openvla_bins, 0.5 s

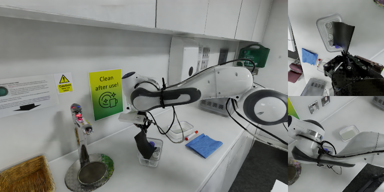R 3 198 779, 22 86 46, -88 -3 47, 5. Camera 555, 1 -94 -33

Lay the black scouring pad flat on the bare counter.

133 102 117 135 124 140 0
